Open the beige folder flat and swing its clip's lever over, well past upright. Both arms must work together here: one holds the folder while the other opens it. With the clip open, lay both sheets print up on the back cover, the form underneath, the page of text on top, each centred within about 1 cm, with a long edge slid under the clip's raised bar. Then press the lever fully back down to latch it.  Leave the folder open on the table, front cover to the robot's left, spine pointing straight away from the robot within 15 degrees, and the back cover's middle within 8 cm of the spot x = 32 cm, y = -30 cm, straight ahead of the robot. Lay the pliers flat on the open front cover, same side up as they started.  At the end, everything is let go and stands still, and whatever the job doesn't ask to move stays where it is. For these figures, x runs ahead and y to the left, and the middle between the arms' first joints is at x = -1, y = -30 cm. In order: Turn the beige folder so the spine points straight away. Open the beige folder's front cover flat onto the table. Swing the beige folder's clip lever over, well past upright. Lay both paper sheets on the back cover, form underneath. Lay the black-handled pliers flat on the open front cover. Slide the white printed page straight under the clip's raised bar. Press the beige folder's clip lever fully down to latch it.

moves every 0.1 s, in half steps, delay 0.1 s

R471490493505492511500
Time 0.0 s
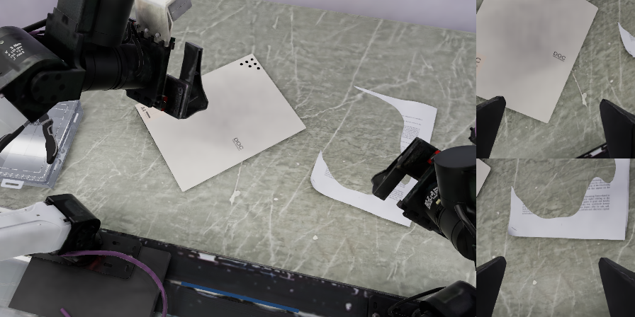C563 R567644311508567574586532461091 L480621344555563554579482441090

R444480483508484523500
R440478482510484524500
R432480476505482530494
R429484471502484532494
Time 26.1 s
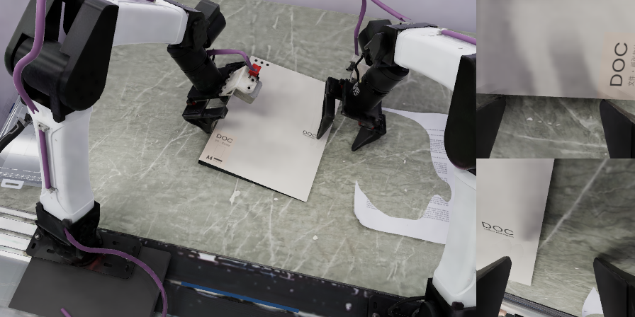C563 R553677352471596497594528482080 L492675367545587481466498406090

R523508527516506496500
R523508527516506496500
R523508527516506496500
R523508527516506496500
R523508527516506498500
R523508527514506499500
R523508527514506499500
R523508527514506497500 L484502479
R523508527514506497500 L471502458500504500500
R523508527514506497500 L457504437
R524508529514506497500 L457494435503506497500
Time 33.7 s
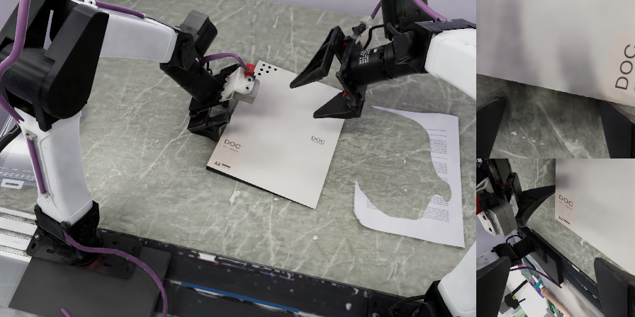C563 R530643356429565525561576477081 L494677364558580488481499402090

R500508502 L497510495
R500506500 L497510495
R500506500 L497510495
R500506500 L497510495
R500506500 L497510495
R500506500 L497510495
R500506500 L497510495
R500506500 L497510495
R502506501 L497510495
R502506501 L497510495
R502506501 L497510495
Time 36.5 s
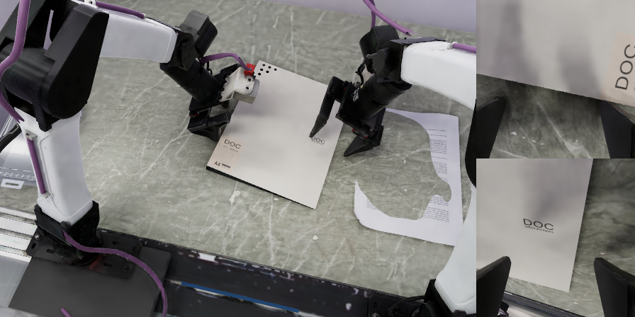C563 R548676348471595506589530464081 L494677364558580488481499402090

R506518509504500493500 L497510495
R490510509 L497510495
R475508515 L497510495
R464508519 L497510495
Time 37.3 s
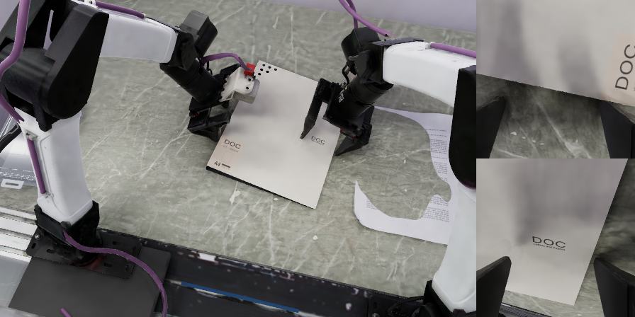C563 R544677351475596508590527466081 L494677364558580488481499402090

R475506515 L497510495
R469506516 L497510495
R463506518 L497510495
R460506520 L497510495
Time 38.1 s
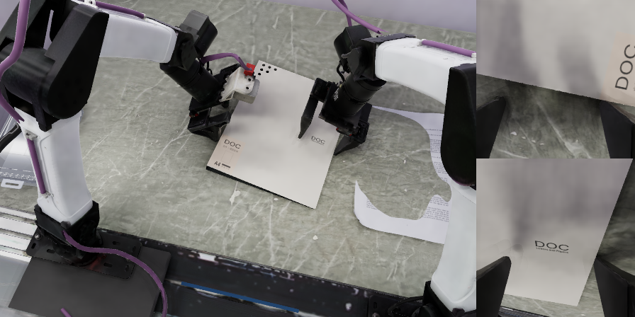C563 R544677351479598506591522464081 L494677364558580488481499402090

R458502521507500511500 L497510495
R458502521507500511500 L497510495
R458502521507500511500 L497510495
R458502521507500511500 L497510495
R458502521507500513500 L497510495
R459496517507500513500 L497510495
R458488515507500513500 L497510495
R458484515507500513500 L497510495
R458478515507500513500 L497510495
R462470514507500513500 L497510495
R464460513507500513500 L497510495
R466442511507500513500 L497510495
R468422510507500513500 L497510495
R468400510508500515500 L497510495
R466382511508500516500 L497510495
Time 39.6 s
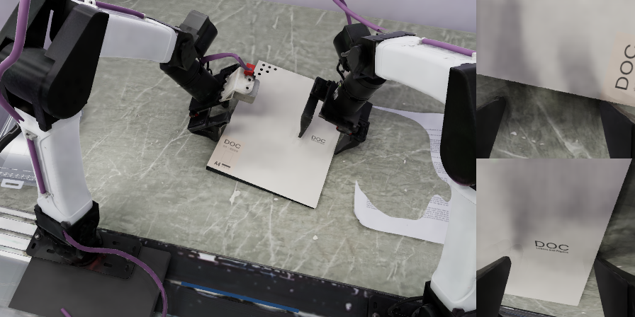C563 R544675351480598505591520463081 L494677364558580488481499402090

R462368512514500523500 L497510495
R458360513516500531500 L497510495
R456362513521500542500 L497510495
R452364514523498552500 L497510495
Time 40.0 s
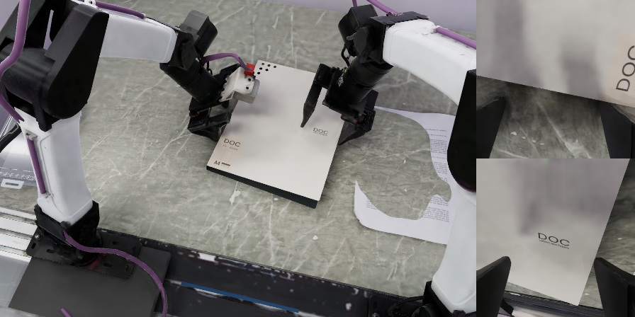C563 R543664352477597507590524464082 L494677364558580488481499402090

R450376515525498560500 L497510495
R448388513526496564500 L497510495
R444406514527496567500 L497510495
R440422515530494571500 L497510495
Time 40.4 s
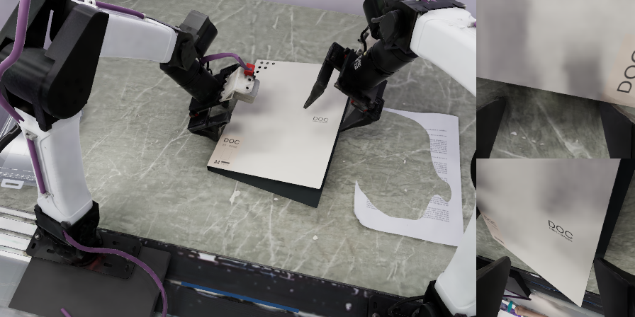C563 R542652353459590516582543464082 L494677364558580488481499402090

R436434516530492569500 L497510495
R435440519532492568500 L497510495
R450440521528494553500 L497510495
R465442517524496537500 L497510495
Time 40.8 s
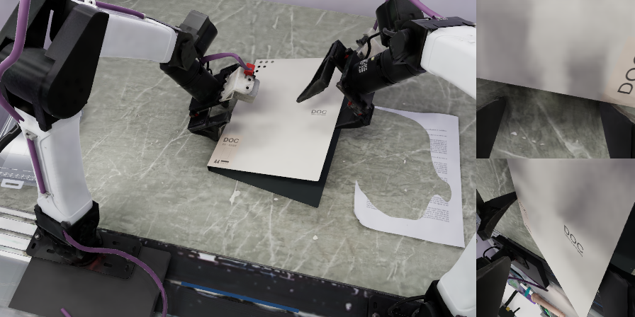C563 R535651353438575520569565469081 L494677364559580488481499402090

R479442516519498526500 L497510495
R486448510515500519500 L497510495
R491454504512500514500 L497510495
R494458501509500512500 L497510495
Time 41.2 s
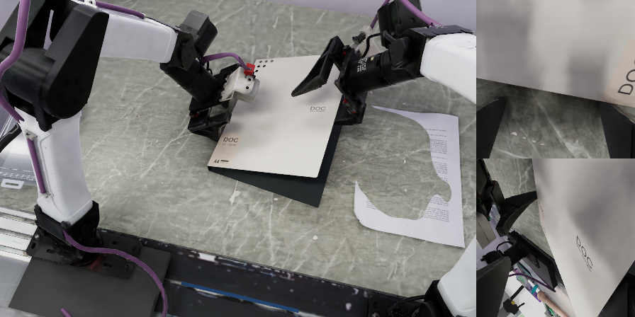C563 R532649355432570524564572472081 L494677364559580488481499402090

R496462501509500510500 L497510495
R498476500506500507500 L497510495
R500492498 L497510495
R500506498 L497510495
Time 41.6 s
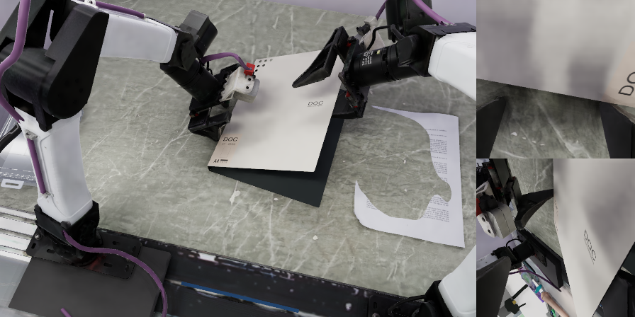C563 R532643356429565527560576476081 L495677364559580488481499402090

R501510498 L495510495
R501508498 L495510495
R500508500 L495510495
R500506500 L495510495
R500506500 L495510495
R500506500 L495510495
R500506500 L495510495
R500506500 L495510495
R500506500 L495510495
R500506500 L495510495
R500506500 L495510495
R502506500 L495510495
R500506500 L497510495
R500506500 L495510495
R500506500 L495510495
R500506500 L495510495
R500504500 L469498485509496502500
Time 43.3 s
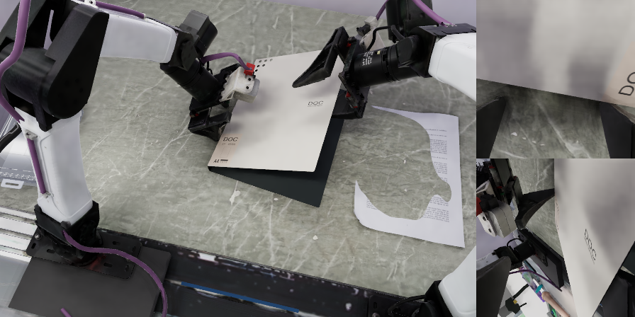C563 R532643356429565527560576476081 L495677364559580488481499402090

L445486477517492504500
L427478471526490504500
L426472461525490508493
L439462472531488507494
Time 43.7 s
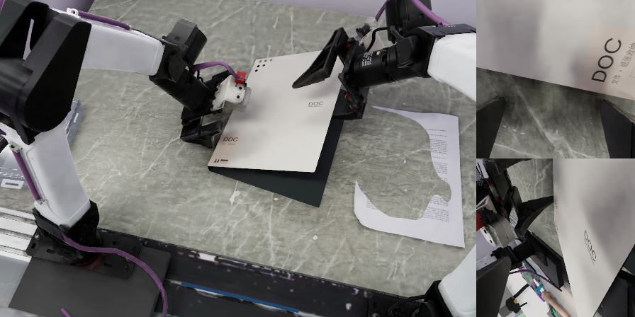C563 R532644356429565527561576475081 L488676357560580493484504401088

L453454479536490505493
L459448477538488505500
L471448474538488505495
L482452468536486505500
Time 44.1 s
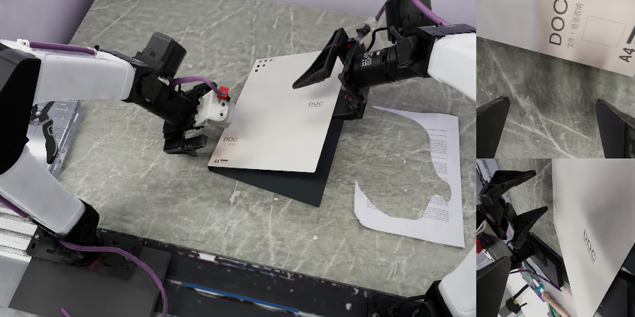C563 R532644356429566527561575475081 L482671351560580506488517402081

L486456462534486504495
L484458463532484504500
L490458468532480504500
L496460468532480504500
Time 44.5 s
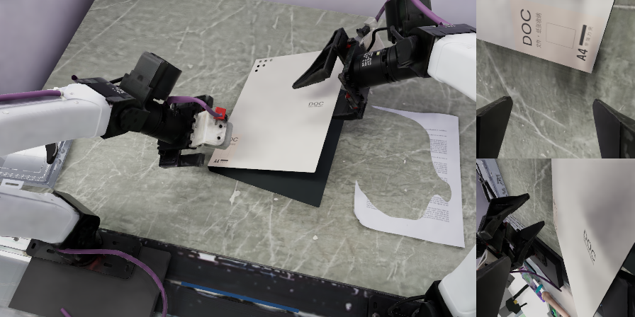C563 R532644356429566527561575475081 L482665342560578517489529405077

L500462467532478504495
L498466469532476504495
L502466477532472504494
L508466482532470502500
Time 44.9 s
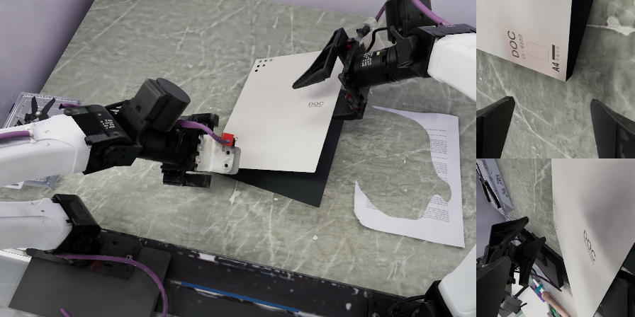C563 R532644356429566527561575475081 L486660332560576527489541409072

L511468485532468502500
L512466489533468500500
L529458491538466497493
L546454495544464495493
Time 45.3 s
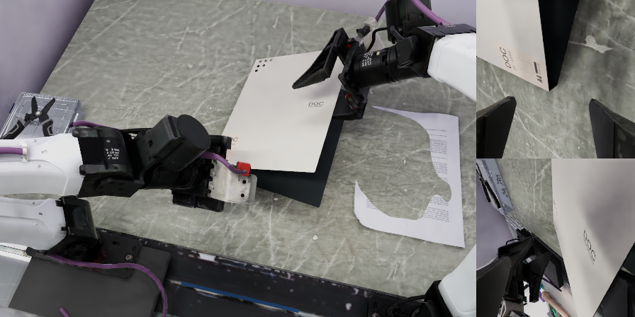C563 R532644356429566527561575475081 L491660324556575536490549413068

L558444500545464491495
L575432510549462483494
L579426519548462478495
L580428521547466476500
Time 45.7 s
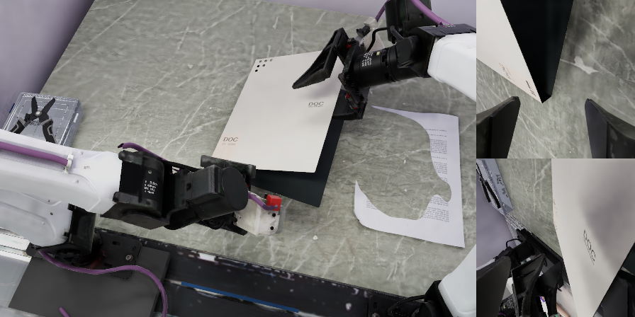C563 R532644356429566527561575475081 L501659318550570551492562422059

L557436523538470478500
L546438526536474479495
L541438525532476480495
L545442522531480482500
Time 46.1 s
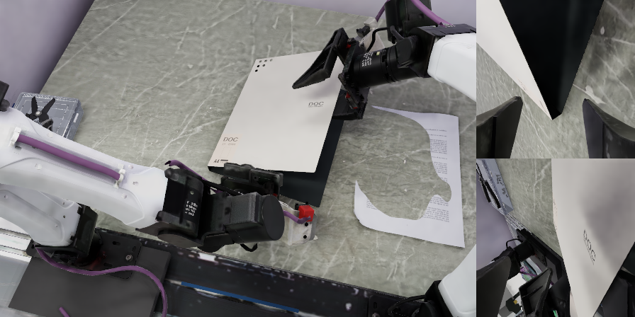C563 R532644356429566527561575475081 L509657319548562562499571430054

L540448519527482483500
L532448519525484483500
L525448518523484484500
L523448517523486484500
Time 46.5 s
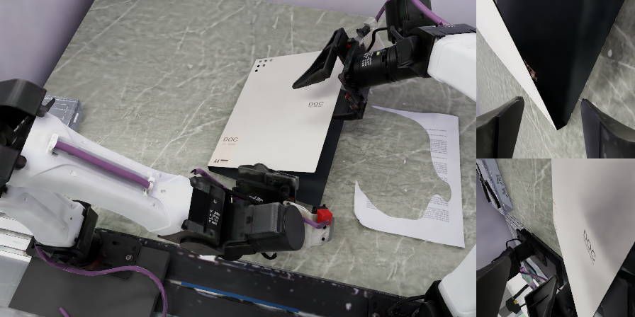C563 R532644356429566527561575475081 L514657319547558567501575434054

L522450515523486486500
L522452513521486486500
L520452514521486486500
L514452515519488487500
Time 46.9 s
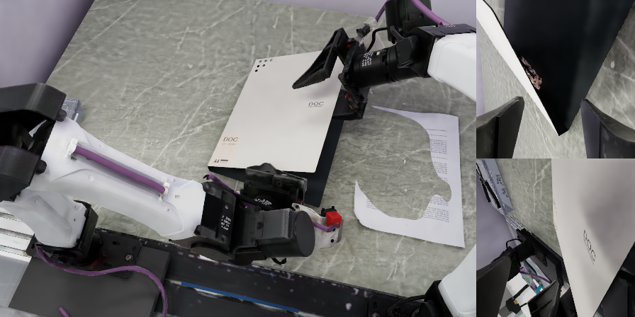C563 R532644356429566527561575475081 L518656319546555570502578437054

L508452515517488485500
L504452516516488488500
L503452514514490488500
L503454514514490488500
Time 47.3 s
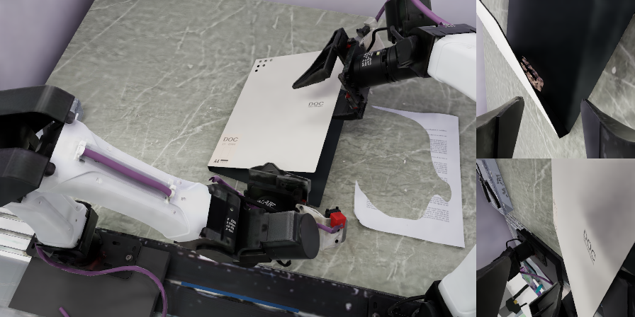C563 R532644356429566527561575475081 L518656319546553571504579438054

L501456514514490488500
L499458513514490490500
L497466511510492491500
L498472509509494494500
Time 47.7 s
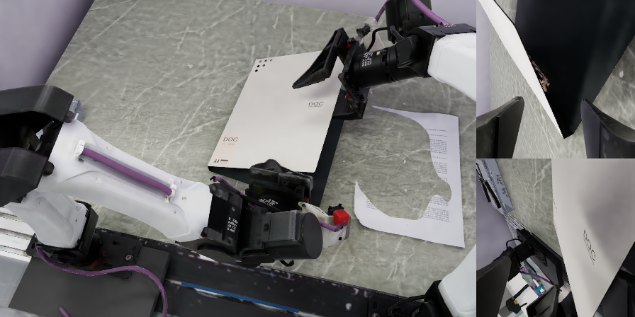C563 R532644356429566526561575475081 L519653320545549574507581442054

L496480507505496495500
L497486505
L500492502
hold
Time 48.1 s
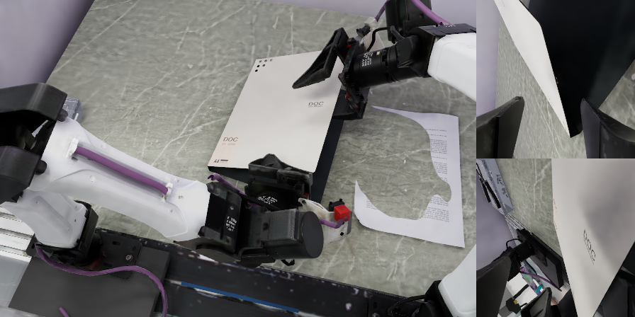C563 R532644356429566526561575475081 L519650321545546576511582444054

L500504498
L500506500
L500506498
L500506498
L500506498
L500506500
L500506498
L500506498
L500506500
L500506498
L500504500
L500504498
L509516520
L520528540499502502500
L529540559499504502500
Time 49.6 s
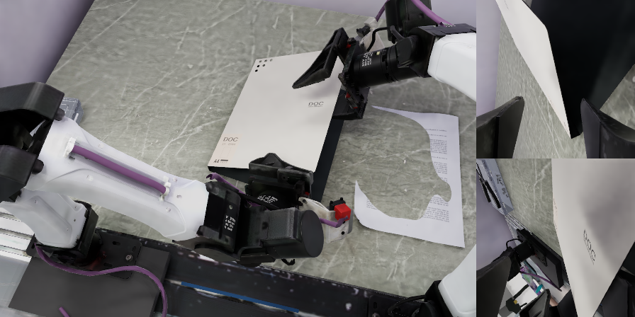C563 R532644356429566526561575475081 L520650322547546576512582444054

L531550573
L507522554494498491491
L489488530486492479491
R525486492 L478470512485490473491
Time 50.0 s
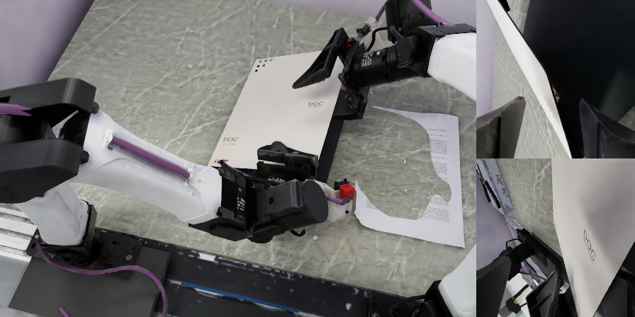C563 R532644356429566526561575475081 L522655331545547576513581442046

R549470481 L475460508484488471500
R550468479 L475474508488488478500
R563456472 L460482514484482479494
R563442462 L446480516480478476494
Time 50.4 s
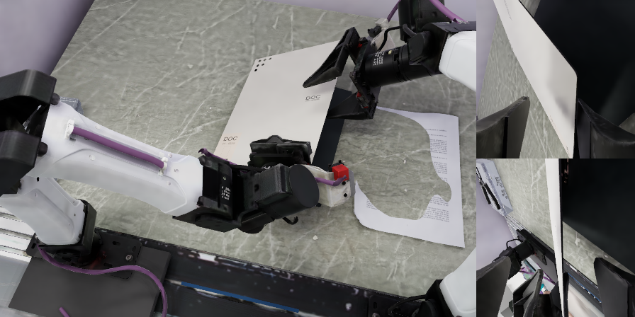C563 R539643356431567527561574472081 L521648331548544575526575439042

R548444463504492501500 L447480518480478478500
R533466467504494501477 L439474519479474472494
R515494469502492501477 L435478519476474471494
R505516472500492502462 L424484519471470468491
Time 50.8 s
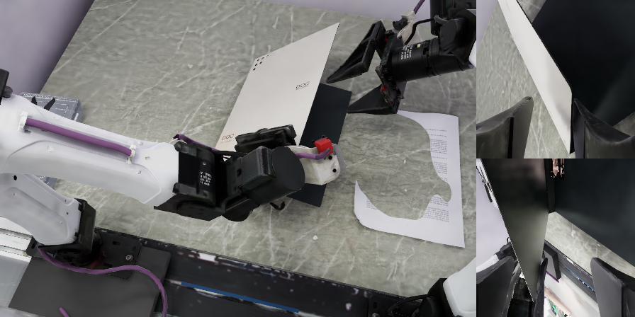C563 R546638354431566529561575474059 L515642333547544576543564436033

R503530472499494502477 L419482522470468464495
R499558471496496499477 L419488520470468462492
R496580476495498495492 L422498518468470465495
R498570482497498497495 L441510511475478475500
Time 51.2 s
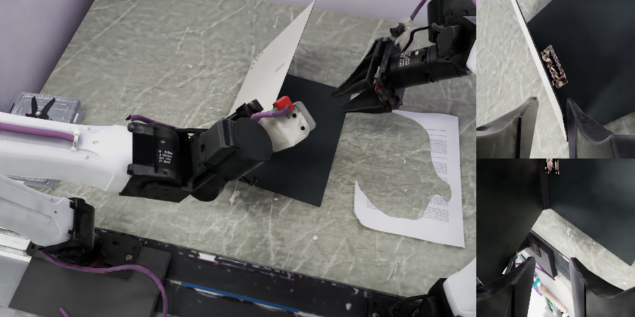C563 R545643352430567526561574473030 L504636337545543578564545438024

R488578486498498492492 L443514510475478475500
R478590487497500488492 L441520511473478476500
R480584485495500489494 L447522509477480481500
R470590479493502487492 L447518509478478477500
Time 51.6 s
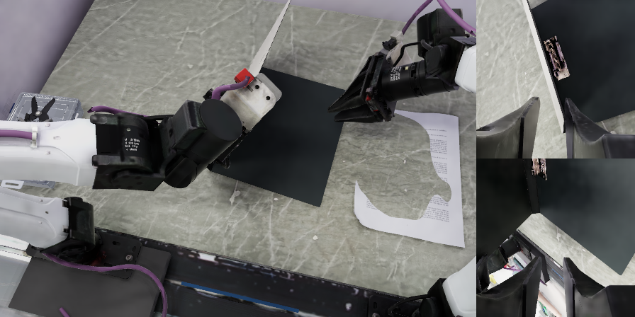C563 R543651350432568526564573475022 L497634340543544579576529442024

R467590484493504487493 L450520506475478473500
R471578485493504489495 L456526505478482479500
R462582481491504488494 L452524506477480475500
R458582480492506485494 L456524505476480471500
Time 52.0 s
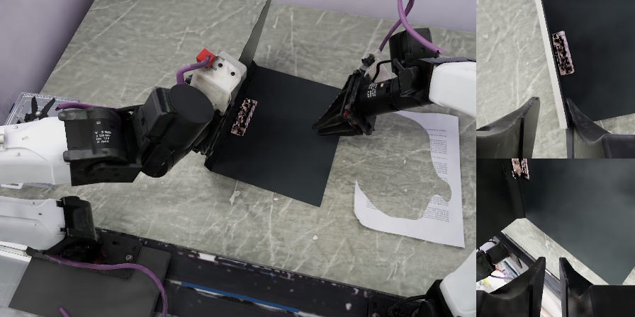C563 R538660349434571524567570474014 L491633341542544579584514448024

R468570479493506487500 L464526503478484479500
R459574475493506487492 L460526504473480476500
R457576478492508485492 L464528503469480475500
R466568480493508487500 L468532502472484480500
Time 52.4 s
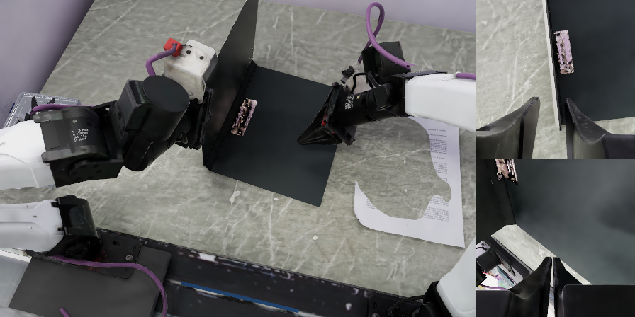C563 R530667347438574524570567474000 L485633343540545580590497456024

R479568481493508489500 L464534503470482479500
R499564486494508493500 L465536501467480475500
R510560491496508493500 L456540505462474470500
R512556489494506493500 L452540506461472467500
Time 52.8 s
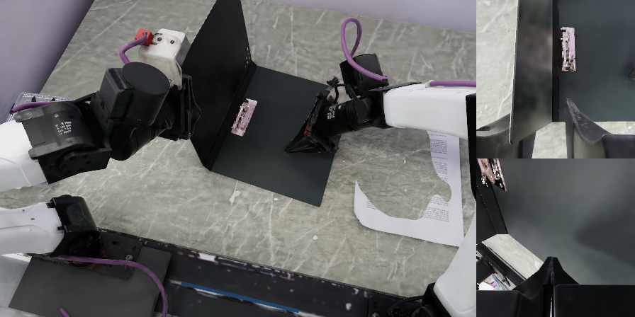C563 R526674346439576523571565473000 L479635346537549579593481468024

R513550486495506495500 L453544503460474465500
R511546485495504495500 L455546503462474462500
R512540483495504495500 L460548504462474462500
R512534483495504495500 L464548503461474460500
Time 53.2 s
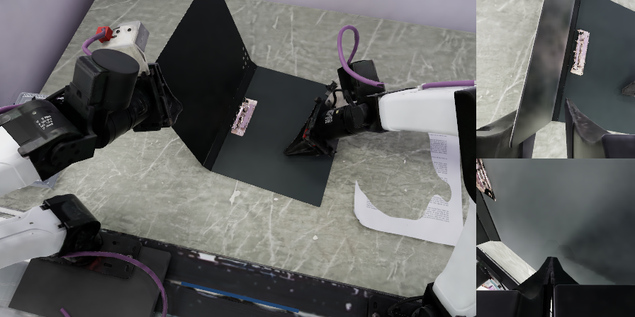C563 R526677347439576523571565473000 L470638350532554578592461490024

R512528483495504495500 L468550502463476460507
R512526483495504495500 L468552502463474460507
R512526481495504495500 L470554503465474459509
R512528481492504494500 L473550507466474457505
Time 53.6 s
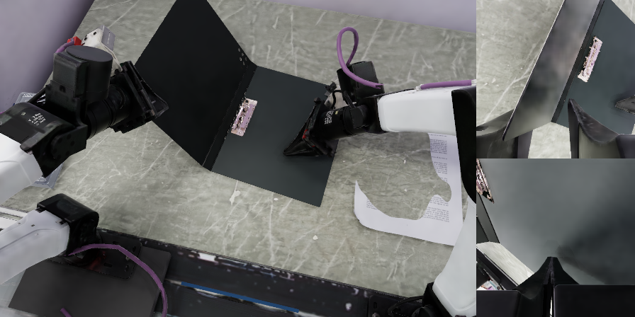C563 R526678347440576524571565473000 L462644353528560575583446512032

R512524483493504496500 L472560511466474461509
R508514492495504497500 L471568516466476465506
R508514492 L476580518470484479516
R506512492 L482584517474492488512
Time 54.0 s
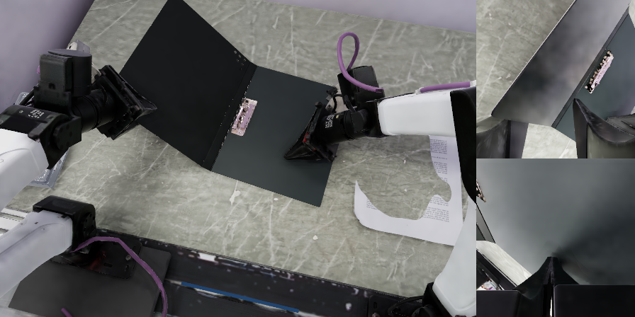C563 R526679345440576524570565471000 L454654355523569568572440536043

R506512490 L486582518480498495509
R506512490 L496552516490500494500
R506512490 L498530509495502497500
R506512490497500495500 L500514500496504499500
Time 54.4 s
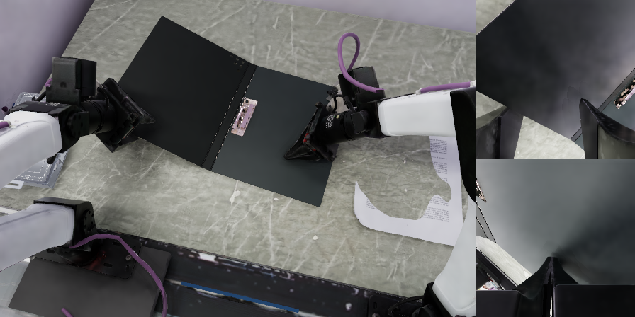C563 R526679345439576524570565471000 L451667356521578559570446547052

R506512490497500495500 L497516495490504501500
R506512490497500495500 L493522487484504502500
R506512490497500495500 L488526484481502505500
R506512490497500495500 L487522483479502505500
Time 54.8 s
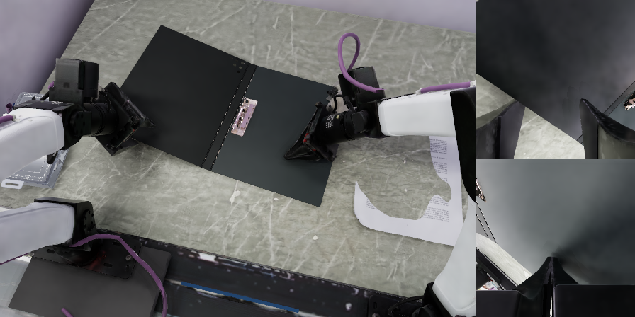C563 R526679345439576524570565470000 L450670354519582553571451550052

R506512490497500495500 L504492483482516511500
R506512490497500495500 L519464479484528517500
R506512490497500495500 L548452484487542522492
R506512490497500495500 L568458485485548524492
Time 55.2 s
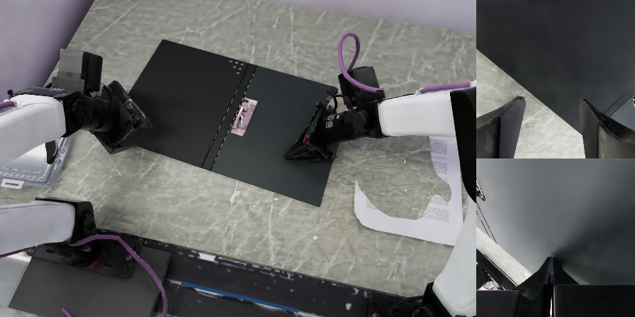C563 R526679345439576524570565470000 L453666354520585548578456545050

R506512490497500495500 L575480485482548527490
R506512492497500495500 L571498486479544530500
R506512492497500495500 L566504494481544532493
R506512492497500495500 L568502499484544533500
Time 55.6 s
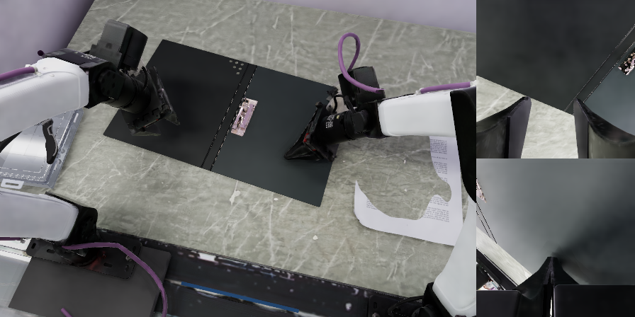C563 R526679345439576524570565470000 L469662355522590537591467524040

R506512490497500495500 L569504505485544533494
R506512490497500495500 L569506505487544532500
R506512492497500495500 L565510504487546532493
R506512492497500495500 L563514505487546532495
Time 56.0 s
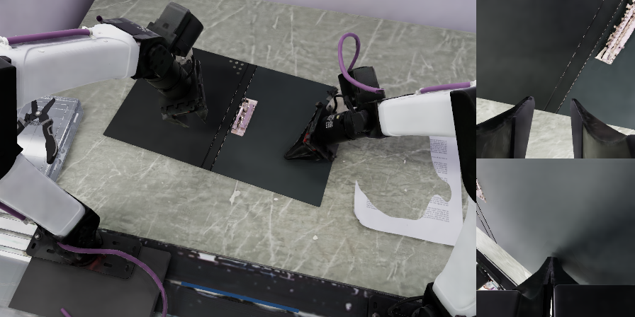C563 R526679345439576524570565470000 L483662358519594529598479503033

R506512492497500495500 L535512499488534526500
R506512490497500495500 L528516497487530524500
R506512490497500495500 L519518493487528524500
R506512490497500495500 L526516498489530523500
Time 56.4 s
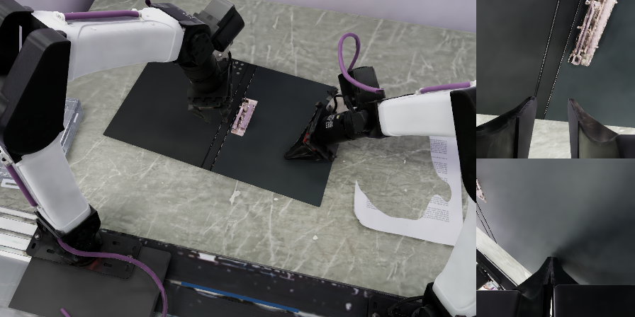C563 R526679345439576524570565470000 L492663360515596523599488488030

R506512490497500495500 L521516495490524519500
R506512492497500495500 L508518490490522519492
R506512492497500495500 L498518490492518518492
R506512492497500495500 L499520494492518517494
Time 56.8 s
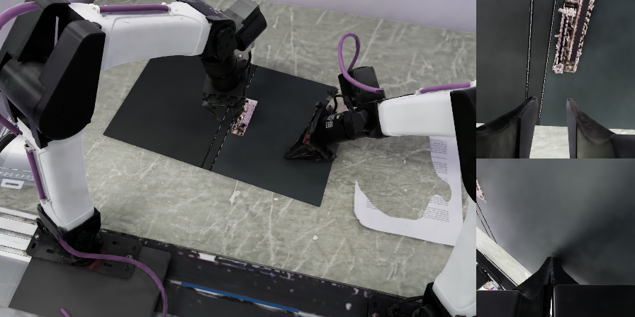C563 R526679345439576524570565470000 L497665361512597520597493477023

R506512492497500495500 L500522492492516517500
R506512490497500495500 L500520492491516515500
R506512490497500495500 L500518492493514514500
R506512490497500495500 L500516492493514514500
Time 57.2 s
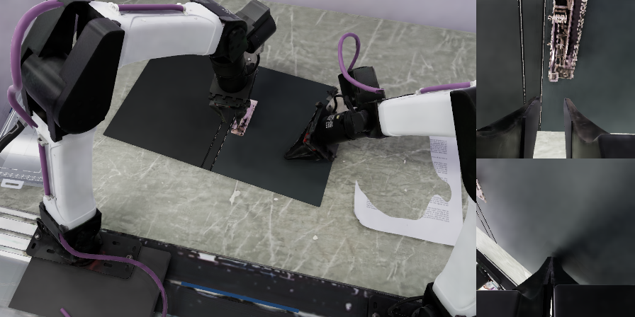C563 R526679345439576524570565470000 L500668362510598518596496471023

R506512492497500495500 L498516492493512512500
R506512492497500495500 L494512491495510512500
R506512492497500495500 L489508490494506510500
R506512490497500495500 L487504489494506510500
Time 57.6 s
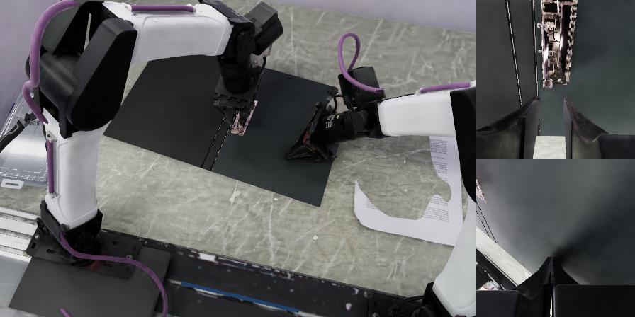C563 R526679345439576524570565470000 L501669362508598517595497468023

R506512490497500495500 L489504490494504508500
R506512490497500495500 L489504490496504507500
R506512492497500495500 L489506490496504507500
R506512490497500495500 L489506490496502507500
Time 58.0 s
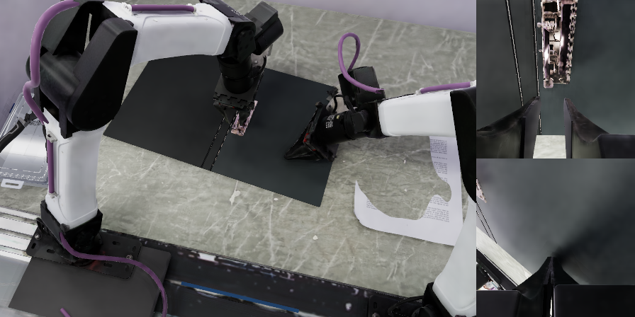C563 R526679345439576524570565470000 L501669362508598516594498467023

R506512492497500495500 L492506492496502507500
R506512490497500495500 L495502495
R506512492497500495500
R506512490497500495500
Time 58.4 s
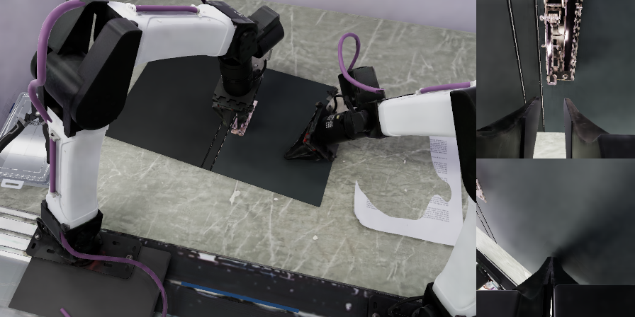C563 R526679345439576524570565470000 L499670360504599514594501466023

R506512492497500495500
R506512490497500495500
R506512492497500495500
R506512490497500495500 L504508507
R506512492497500495500 L507516511
R506512490497500495500 L507516511
R506512492497500495500 L505514511
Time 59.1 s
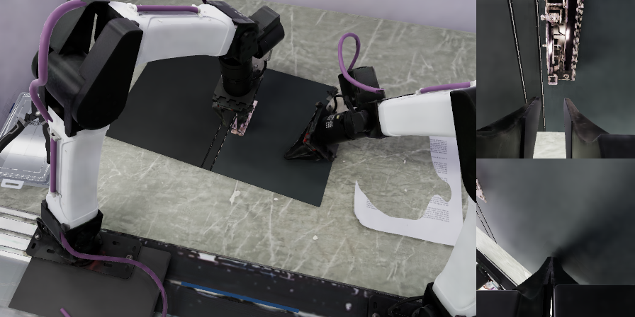C563 R526679345439576524570565470000 L499671360504599513594501466023

R506512490497500495500 L505508511
R506512492497500495500 L507510511
R506512490497500495500 L507516511
R506512490497500495500 L505522511
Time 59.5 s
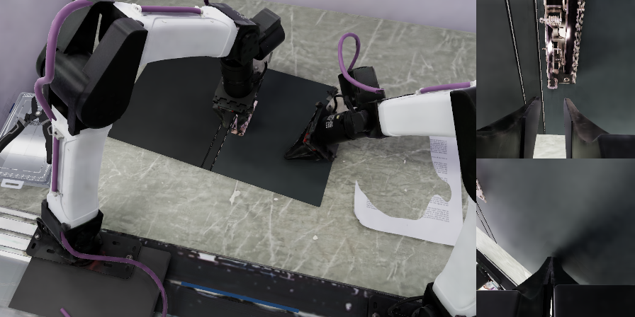C563 R526679345439576524570565470000 L500672361504599513594501465023

R506512490497500495500 L504524507
R506512492497500495500 L501528506
R508512492497500495500 L499530502
R506512492497500495500 L496532501
